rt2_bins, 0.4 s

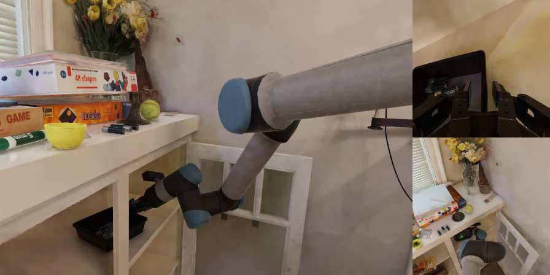R 691 -549 -338, 75 -22 -62, -50 -80 -33, 30. Camera 458 325 103, -2 -98 -18, -100 1 6

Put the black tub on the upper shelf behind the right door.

0 117 131 139 128 128 128 164
